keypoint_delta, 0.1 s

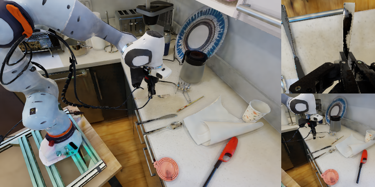R 53 584 563, -1 100 -1, -11 1 99, 9. Camera 658, 0 71 71, 100 0 0

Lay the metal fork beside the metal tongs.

R491511539505501514500501495
